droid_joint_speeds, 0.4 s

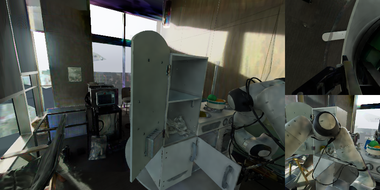R joints -21 45 -31 -123 72 147 -44, 297 -412 66, 16 8 -98, 91 38 18, 17. Camera 47 490 759, 87 -43 -23, -44 -90 3

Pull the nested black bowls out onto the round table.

[0.01, -0.03, -0.01, -0.02, -0.02, 0.00, 0.01, 0.82]
